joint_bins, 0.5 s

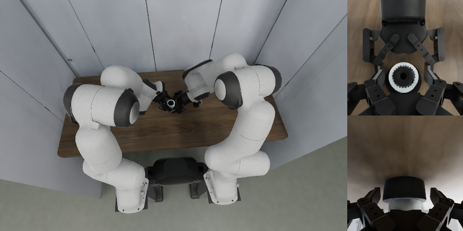R joints -12 19 26 -139 76 138 -10, 439 -9 19, -1 76 -65, -100 0 1, 85. L joints -22 9 2 -141 -72 140 87, 437 -2 54, 0 -65 -76, -100 0 0, 72. Camera -174 10 1039, 47 -2 -88, -8 -100 -2

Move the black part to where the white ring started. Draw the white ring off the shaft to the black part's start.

126 129 130 128 127 128 129 255 127 128 128 128 128 128 128 217
